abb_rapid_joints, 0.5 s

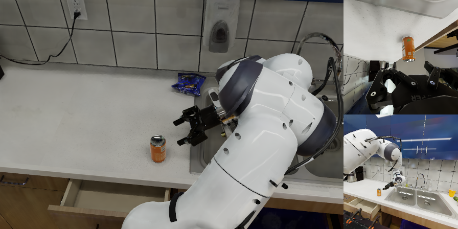R joints -43 46 30 -106 32 110 -141, 535 48 309, -20 85 -50, -97 -23 1, 86. Camera -197 -7 1177, 69 7 -72, 9 -100 0
MoveAbsJ [-42.6,46.3,30.1,-105.7,32.0,110.3,-141.1], vmax, fine, tool0;
g_MoveTo 86.4;

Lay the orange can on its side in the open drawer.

MoveAbsJ [-39.2,50.2,31.7,-111.4,34.4,121.3,-144.1], vmax, fine, tool0;
g_MoveTo 86.0;
